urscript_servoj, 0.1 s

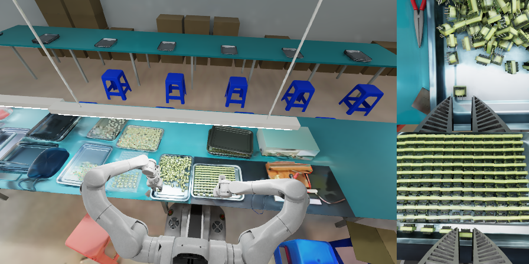R joints 43 -50 -146 -140 155 1 -55, 414 -153 66, 30 0 -95, 1 -100 0, 22. L joints -46 55 154 -109 -158 42 42, 413 292 43, 0 0 -100, 1 -100 0, 31. Camera -93 -12 1260, 68 3 -74, 7 -100 3
servoj([0.7488, -0.8740, -2.5459, -2.4503, 2.7118, 0.0219, -0.9644]) # right
rq_move(208) # right
servoj([-0.8050, 0.9619, 2.6899, -1.8943, -2.7522, 0.7315, 0.7349]) # left
rq_move(189) # left

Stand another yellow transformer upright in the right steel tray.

servoj([0.7508, -0.8733, -2.5426, -2.4502, 2.7140, 0.0256, -0.9653]) # right
rq_move(219) # right
servoj([-0.8037, 0.9606, 2.6920, -1.8925, -2.7497, 0.7341, 0.7382]) # left
rq_move(188) # left
